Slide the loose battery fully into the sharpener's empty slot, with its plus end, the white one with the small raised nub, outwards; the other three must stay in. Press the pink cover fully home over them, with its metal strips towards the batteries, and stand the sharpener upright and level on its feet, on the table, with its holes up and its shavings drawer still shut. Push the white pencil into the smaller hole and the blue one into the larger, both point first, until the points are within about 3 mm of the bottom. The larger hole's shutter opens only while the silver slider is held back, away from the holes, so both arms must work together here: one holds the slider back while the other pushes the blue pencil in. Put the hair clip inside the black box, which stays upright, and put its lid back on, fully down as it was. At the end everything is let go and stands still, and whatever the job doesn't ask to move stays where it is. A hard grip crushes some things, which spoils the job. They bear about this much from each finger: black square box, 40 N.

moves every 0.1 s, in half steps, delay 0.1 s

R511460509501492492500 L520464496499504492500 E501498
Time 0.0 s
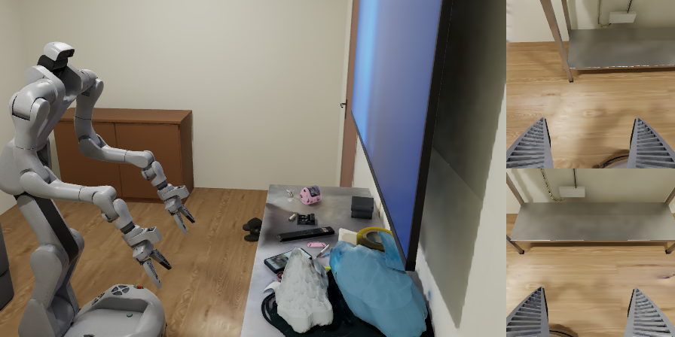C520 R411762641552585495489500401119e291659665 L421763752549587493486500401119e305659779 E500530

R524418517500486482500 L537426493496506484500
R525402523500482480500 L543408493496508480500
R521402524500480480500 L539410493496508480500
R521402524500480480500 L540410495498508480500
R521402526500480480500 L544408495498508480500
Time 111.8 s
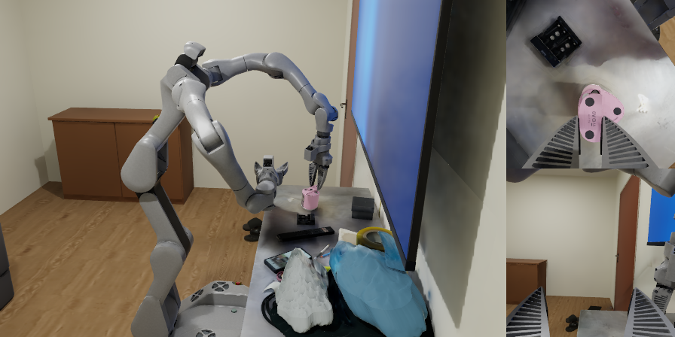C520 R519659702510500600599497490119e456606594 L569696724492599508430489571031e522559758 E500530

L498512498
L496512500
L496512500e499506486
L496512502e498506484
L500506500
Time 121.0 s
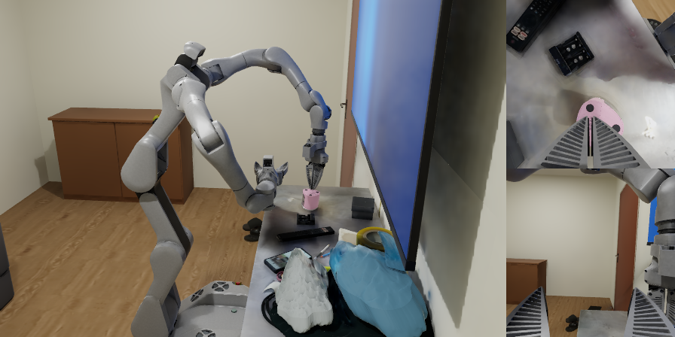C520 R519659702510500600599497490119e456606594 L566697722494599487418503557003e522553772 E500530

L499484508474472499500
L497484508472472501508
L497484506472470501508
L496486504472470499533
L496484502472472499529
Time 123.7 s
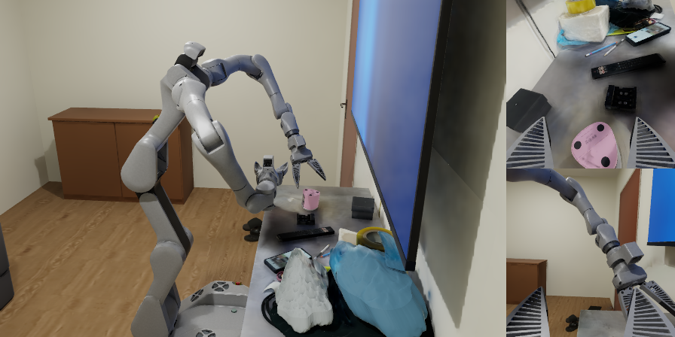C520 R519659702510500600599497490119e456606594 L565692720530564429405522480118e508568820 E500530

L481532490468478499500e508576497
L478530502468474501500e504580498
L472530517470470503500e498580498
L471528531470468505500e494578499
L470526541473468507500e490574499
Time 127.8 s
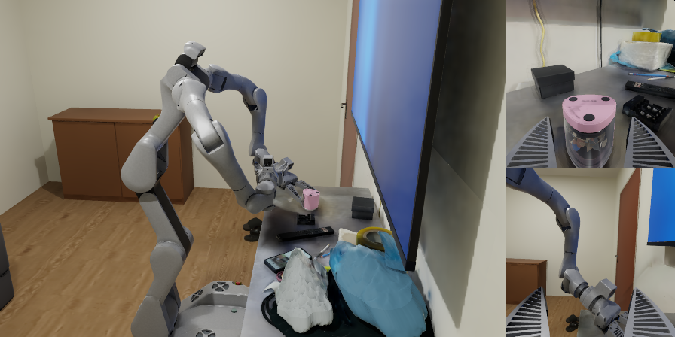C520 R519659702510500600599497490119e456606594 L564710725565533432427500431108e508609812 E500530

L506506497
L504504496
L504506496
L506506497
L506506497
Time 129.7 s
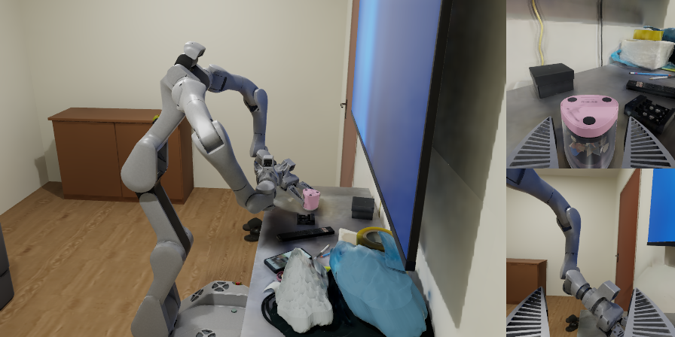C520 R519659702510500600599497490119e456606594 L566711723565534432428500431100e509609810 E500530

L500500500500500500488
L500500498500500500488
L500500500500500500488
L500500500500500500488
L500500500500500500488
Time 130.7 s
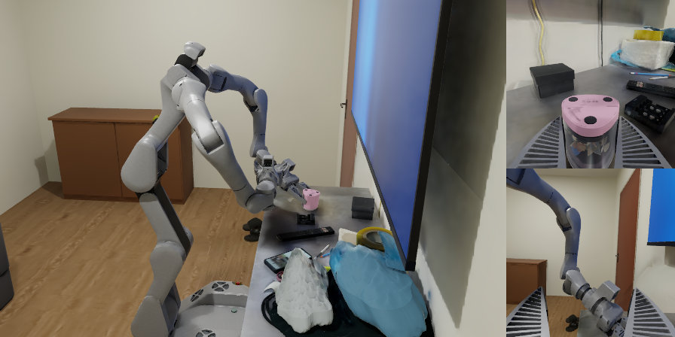C520 R519659702510500600599497490119e456606594 L566711723565534432428500431076e509608811 E500530

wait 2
L496478498507502507500
L492456497514502515500
L502452496522504518500
L507458493524506520500
L503468492526508521500
L499470488529508523500
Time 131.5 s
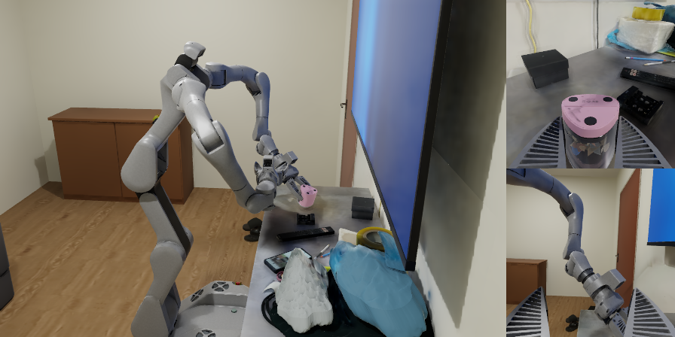C520 R519659702510500600599497490119e456606594 L562708724555555438426499433076e512587815 E500530

L495478488531508523500e505406493
L493482487530510521500e508420481
L489492493531508523500
L485496493531510523500
L487496489530510521500
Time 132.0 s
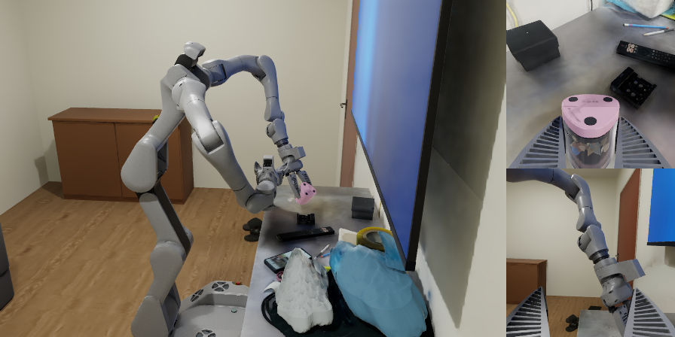C520 R519659702510500600599497490119e456606594 L558706723537581454423499437075e515566809 E500530

L489502493532510521500
L487504493532510521500
L487508495533510523500
L487510495533510523500
L487510493532510521500
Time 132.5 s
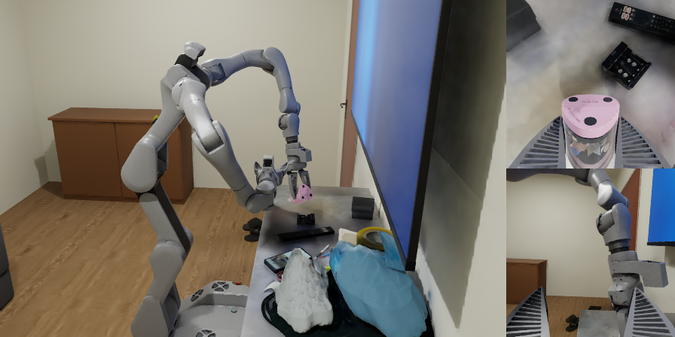C520 R519659702510500600599497490119e456606594 L554707723516596476419499442075e521555787 E500530

L483514494530508519500
L483516494526508517500
L483516494524506514500
L485514493519504512500
L485514491517504512500
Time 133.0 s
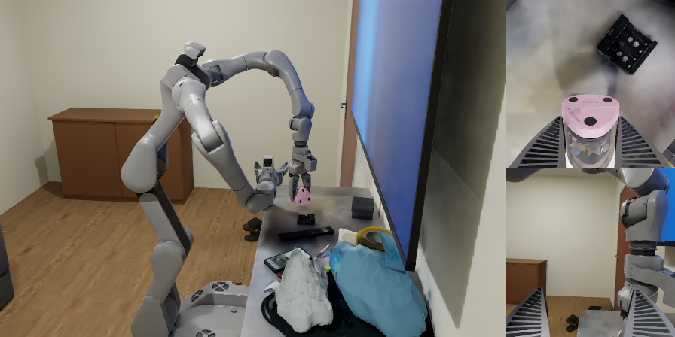C520 R519659702510500600599497490119e456606594 L552710723501600499416500446075e522557762 E500530

L485512491515504511500
L483512490513504509500
L485510491511502509500
L489510493507502507500
L491510495505502506500
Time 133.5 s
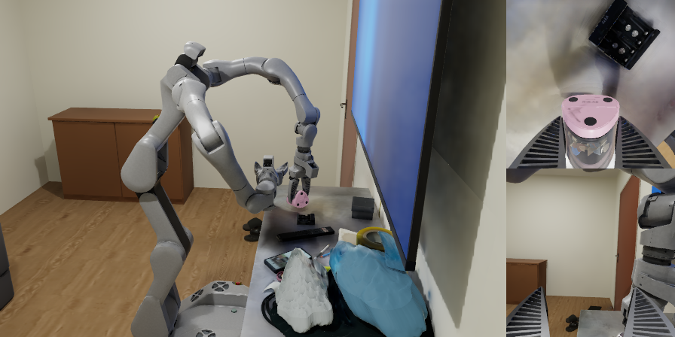C520 R519659702510500600599497490119e456606594 L550712722494599511415500448075e520564748 E500530

L492510497504502504500
L494510499504500504500
L494508499504500504500
L494508499504500504500e489516471
L494508499504502504500e489516471
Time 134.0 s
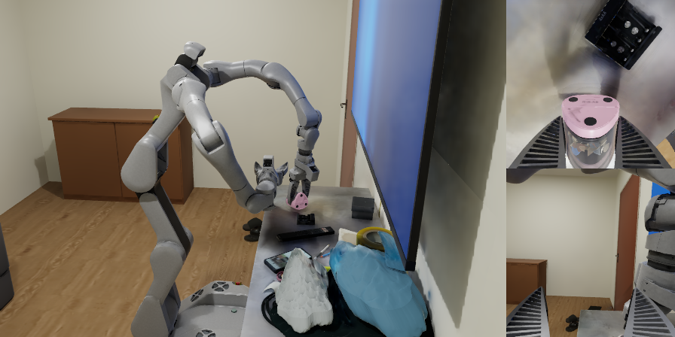C520 R519659702510500600599497490119e456606594 L549713722491598515414500449075e518568743 E500530

L495506494
L493506495504500504500
L494508499504500504500
L492510499504502504500
L492508499
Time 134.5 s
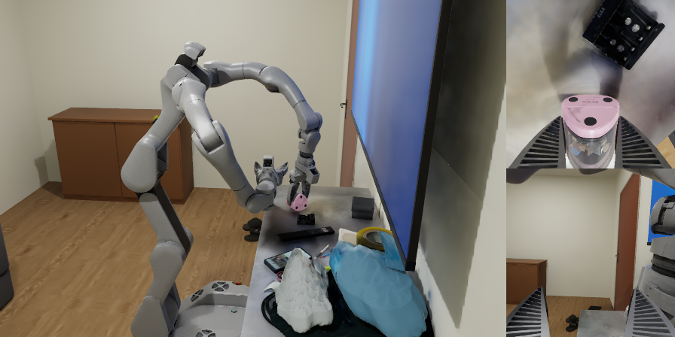C520 R519659702510500600599497490119e456606594 L548714722489598518414500449075e516572738 E500530

L494508499504500504500
L494508499
L494506497
L494504499
L496502498
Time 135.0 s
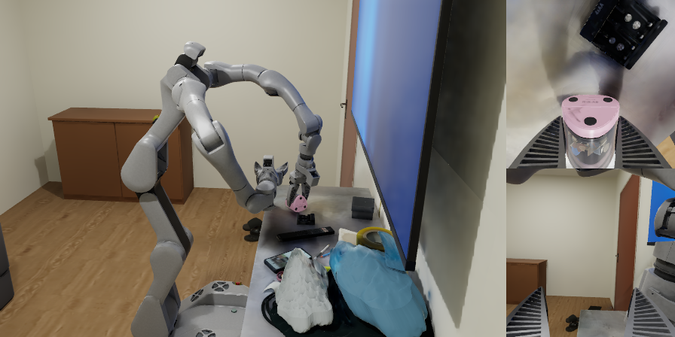C520 R519659702510500600599497490119e456606594 L548715722488597521414500450075e515575735 E500530

L496502500
L496502500
L496502500e495506492
L496502498e495506492
L499500494
L500500496
hold
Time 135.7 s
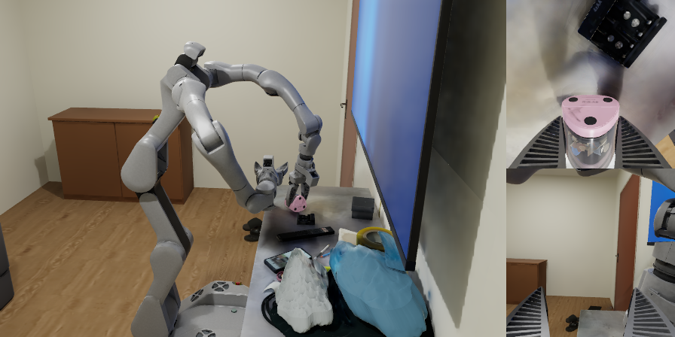C520 R519659702510500600599497490119e456606594 L547716722487597521414500450075e514575734 E500530

hold
hold
L502500498500500500535
L502500498500500500535
L502500500500500500523
L502502502502500500505
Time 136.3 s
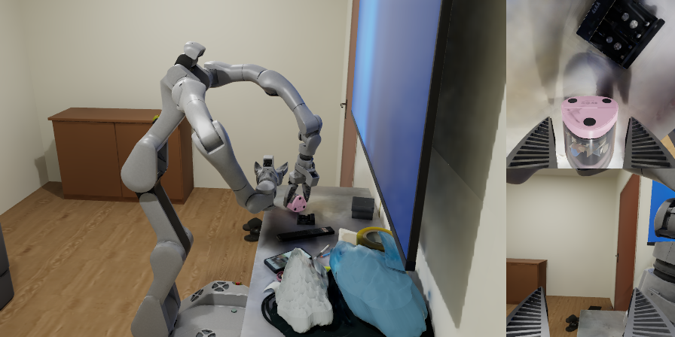C520 R519659702510500600599497490119e456606594 L547716722487597521414499450106e514575734 E500530

hold
hold
L498500504
L504460496
L511420485
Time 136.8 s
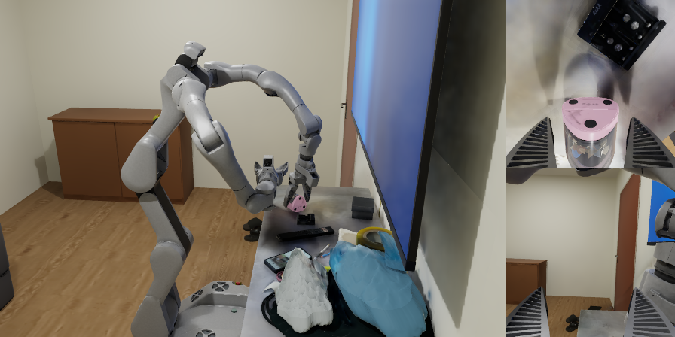C520 R519659702510500600599497490119e456606594 L547715722487597521414500450108e514574734 E500530

L514424482490506499500
L513448489481514496500
L514468497475516495500
L514476497471518495500
L510482499469520495500
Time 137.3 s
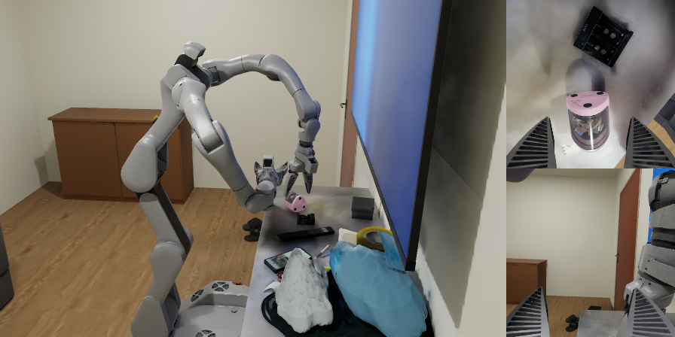C520 R519659702510500600599497490119e456606594 L548703720490599511409495459108e517558745 E500530

L506484495468520497500
L506486495468520497500
L506488499468518497500
L504488498468518497494
L504488498467518495494
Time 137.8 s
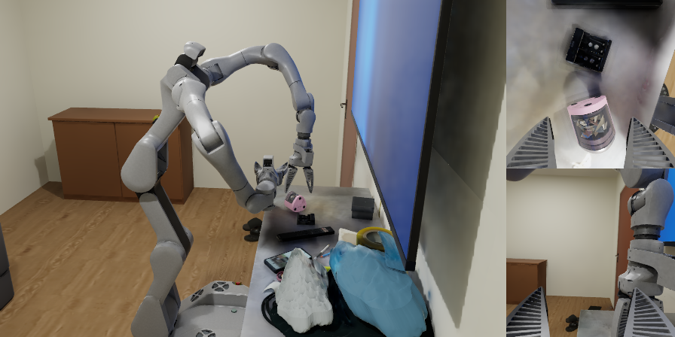C520 R519659702510500600599497490119e456606594 L549701720493599486403490479108e520549768 E500530

L502488498469518495488
L502486498470520497488
L504486498468520497488
L506488497468518497488
L504488498470518497488
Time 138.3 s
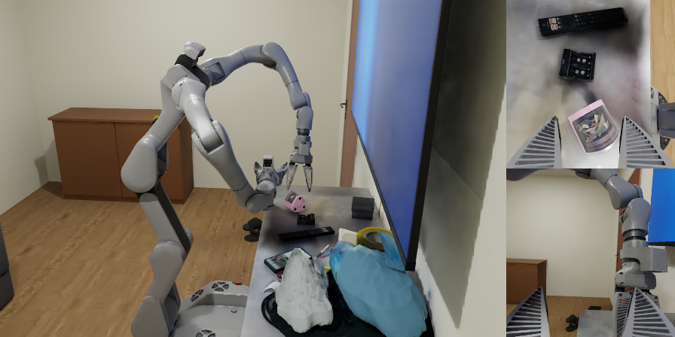C520 R519659702510500600599497490119e456606594 L550699721491592463400490500086e520550787 E500530

L504490500470518497488
L504496500482510498488
L502500502494502499488
L502500500498500500488
L502500500498500500488
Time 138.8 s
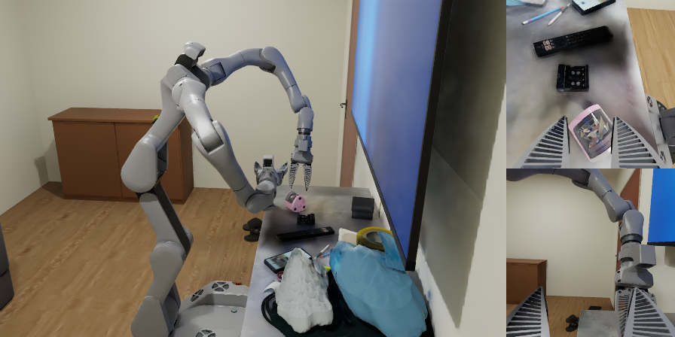C520 R519659702510500600599497490119e456606594 L550697721488586450401493511061e519555796 E500530

L502500500500500500488
L502500500500500500488
L502500500500500500488
L502500502500500500488
L502500500500500500488
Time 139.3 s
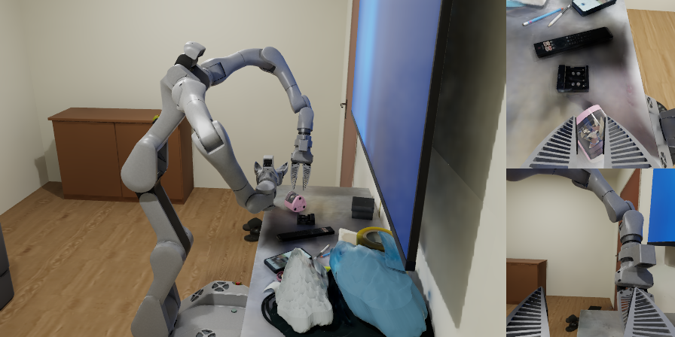C520 R519659702510500600599497490119e456606594 L550697721488585449401493511036e519556796 E500530

L500500500500500500488
L500500500500500500488
L500500500500500500488
L500500500500500500490
L500500500500500500492
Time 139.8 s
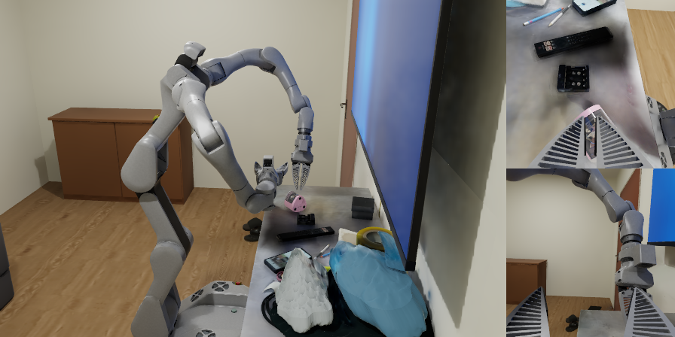C520 R519659702510500600599497490119e456606594 L550697721488585449401493511011e519556796 E500530

L500500500500500500495
hold
hold
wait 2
L508490503496502500500e499502508
L530464519486504499500e491510531
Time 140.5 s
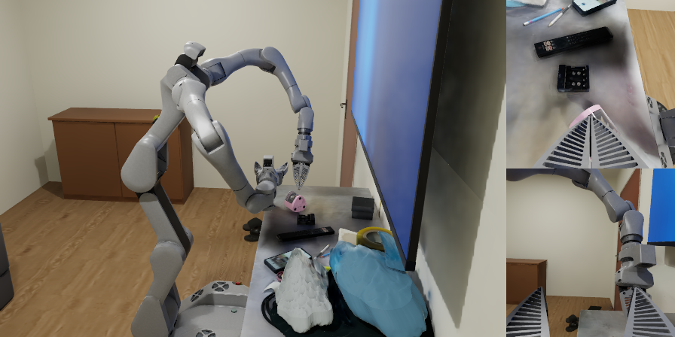C520 R519659702510500600599497490119e456606594 L550697721488585449401493512000e518556798 E500530

L552434551476508498500e480518560
L552420593472512497500e470524580
L535428629477514494500e462528582
L514450637485514493500e463524572
L503472602491508495500e473518547
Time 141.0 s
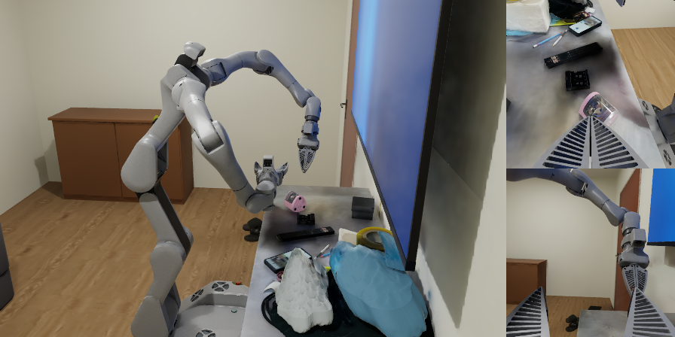C520 R519659702510500600599497490119e456606594 L557682741482576437403497524000e513560810 E500530

L501490546e486508522
L501498512
hold
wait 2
R497502508498494500500e508498501
R490508535489480495500e535498508
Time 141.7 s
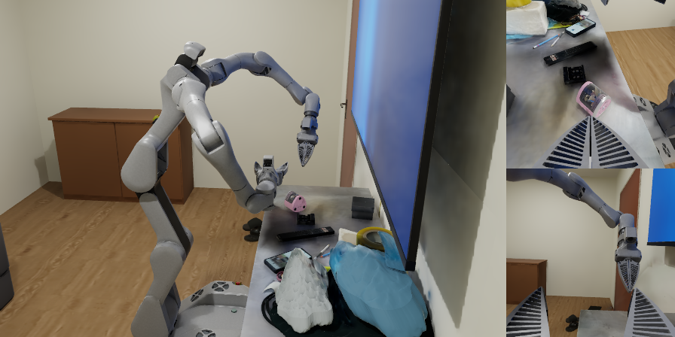C520 R518659703509500600600497491119e458606594 L557680750482574435404499527000e510562816 E500530

R483518566479462488500e570494519
R479528585468448481500e602486534
R483542584457438474500e624474548
R501550570446436467500e635458564
R529552551440440460500e635440578
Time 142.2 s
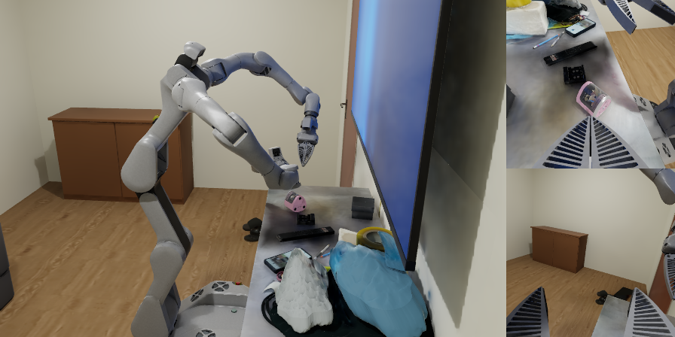C520 R513668719473527592594486532119e477602602 L557680750482574435404499527000e510562816 E500530

R562542534437448454500e624424590
R589524521439458450500e606416596
R604504515442468450500e586416596
R606486513451476453500e565422588
R588478513464484464500e544438572
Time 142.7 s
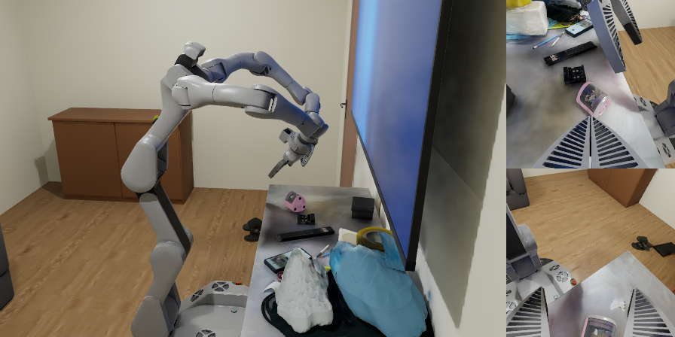C520 R530676725466579550567483572119e502586622 L557680750482574435404499527000e510562816 E500530

R557480510480492478500e525460546
R527488505491496491500e510482519
R510494501
R504498500
hold
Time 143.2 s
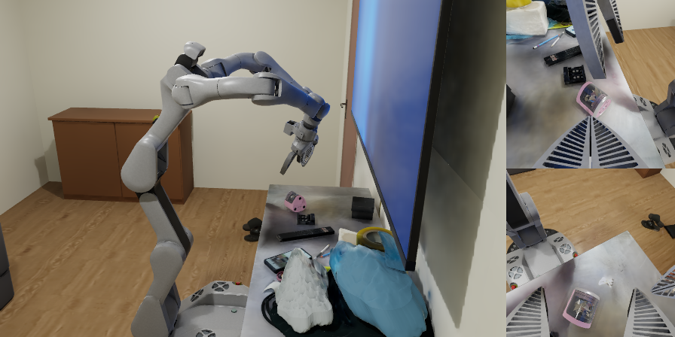C520 R540674726474589538561485578119e508578631 L557680750482574435404499527000e510562816 E500530

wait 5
R502504500498502498500e500498500
R504514500494504499500e503500506
R506528501490506499500e508504519
R506544503484508498500e513508531
R508556503476510497500e516512543
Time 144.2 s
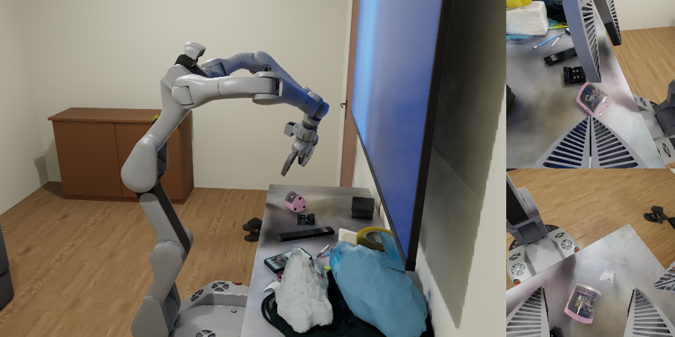C520 R541677726477592533563488577119e509578634 L557680750482574435404499527000e510562816 E500530

R506564501471512495500e518516552
R506564501471514493500e516516557
R504564500469516491500e514518561
R504558502469516489500e513520569
R502552504470516487500e509522571
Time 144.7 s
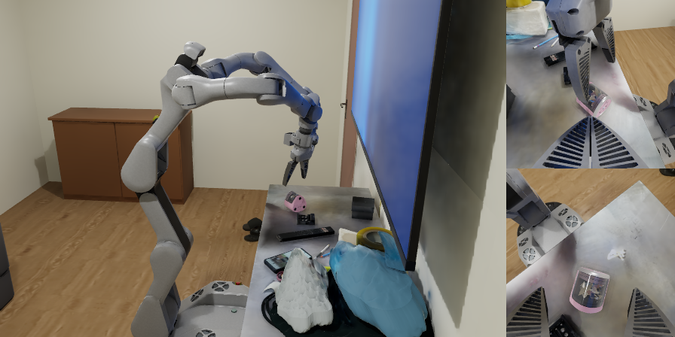C520 R545691725486598511572502569119e512582647 L557680750482574435404499527000e510562816 E500530

R500544504472516485500e505522572
R497534506474514483500e501524572
R497524510476514482500e497522571
R491518511478514482500e495522567
R491512511482512484500e492520559
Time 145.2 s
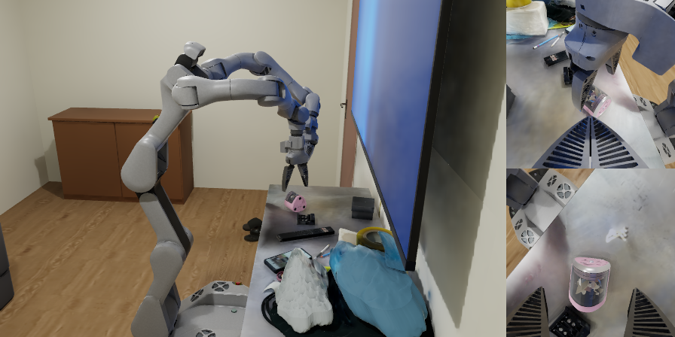C520 R546699725502599489582505557119e513586663 L557680750482574435404499527000e510562816 E500530

R487508511486512485500e491516549
R489504509491510487500e492514539
R491502509493506491500e493510529
R493502507497502494500e496508519
R494502505e499504508
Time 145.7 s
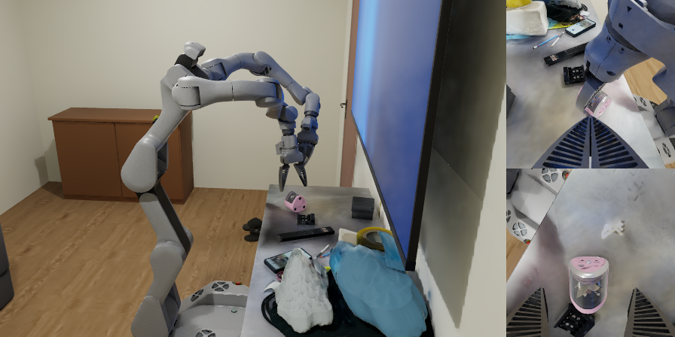C520 R545700727511597478587501550119e512589674 L557680750482574435404499527000e510562816 E500530

R498502502
hold
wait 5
R500514498500500500495
R500526496500500500495
R499530494498500502494
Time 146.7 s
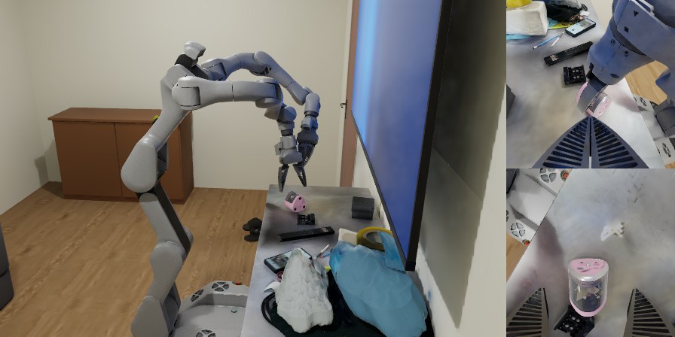C520 R545701727512597479587500550116e511590674 L557680750482574435404499527000e510562816 E500530

R501528494498500500494
R501526494498500500495
R501526492
R502516496
R502514496
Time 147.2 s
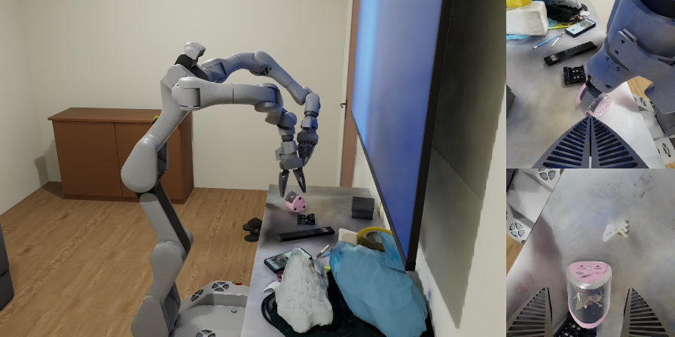C520 R545707726511597478587501549108e511594675 L557680750482574435404499527000e510562816 E500530

R504516496
R503518494
R501516494e500500500
R501516494
R504512496
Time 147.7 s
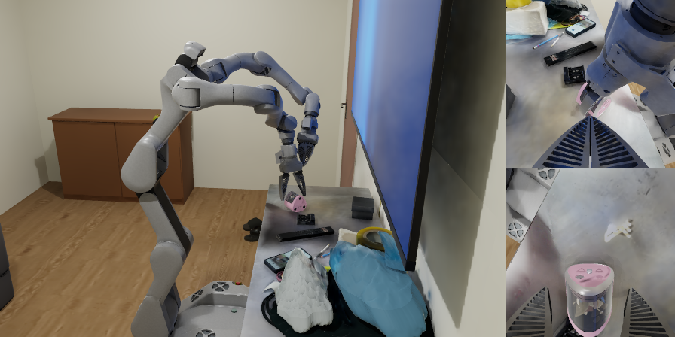C520 R545711726511597478587501549108e510596675 L557680750482574435404499527000e510562816 E500530

R504510496
R502510496
R500510496
R502510496
R502510496
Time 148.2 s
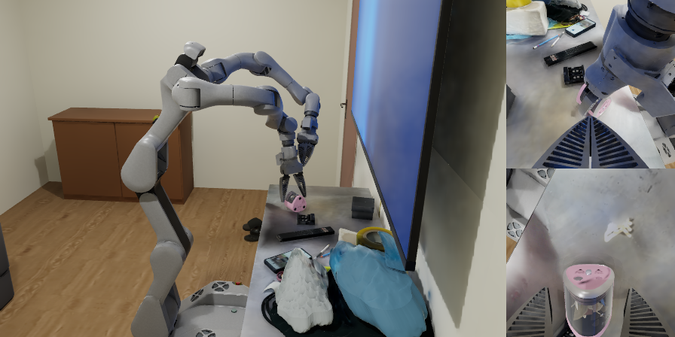C520 R545713725511597478587501549108e510597675 L557680750482574435404499527000e510562816 E500530

R502510496
R502508496
R502508496
R504508496
R504508496
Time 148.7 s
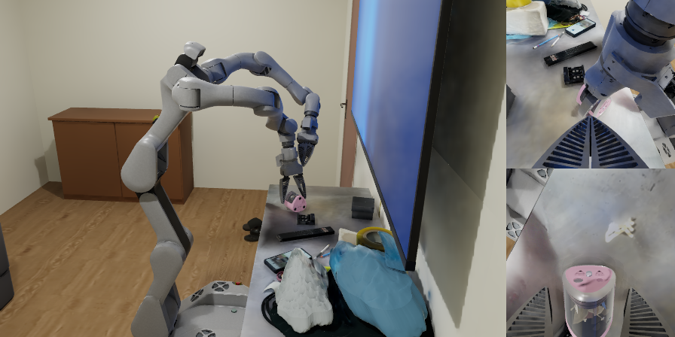C520 R545714725511597478587501549108e510598675 L557680750482574435404499527000e510562816 E500530

R502508496
R502508496
R502508496
R504508496
R502508496
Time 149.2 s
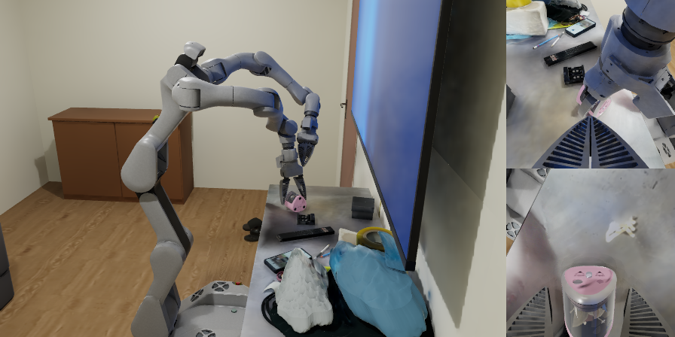C520 R546715725511597478587501549108e509599675 L557680750482574435404499527000e510562816 E500530

R502506496
R502502496
R502502496
R502502498
hold
hold
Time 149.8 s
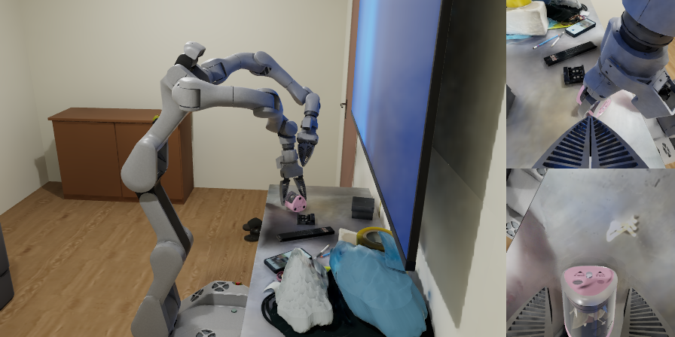C520 R546716724511597478587501549108e509599675 L557680750482574435404499527000e510562816 E500530

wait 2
R502500500500500500494
R502500500500500500494
R500500498500500500488
R500500498500500500488
R500500500500500500488
R502500500500500500488
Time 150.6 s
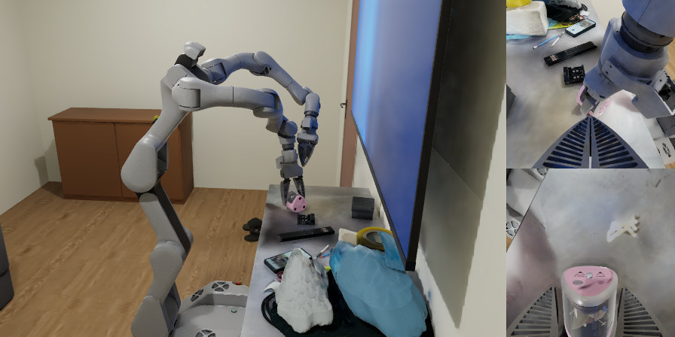C520 R546716724511597478587501550088e509599675 L557680750482574435404499527000e510562816 E500530

R502500500500500500488
R500500500500500500488
R500500500500500500488
R500500500500500500494
R500500500500500500494
